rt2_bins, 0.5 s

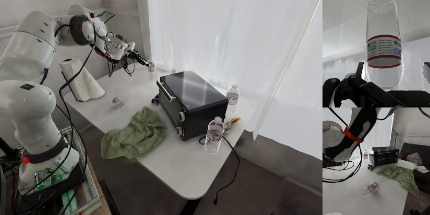R 715 451 149, 70 -21 -68, 30 95 1, 87. Camera 154 -572 635, 42 66 -62, 81 -58 -7

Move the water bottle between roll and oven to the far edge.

0 108 98 162 128 129 114 1
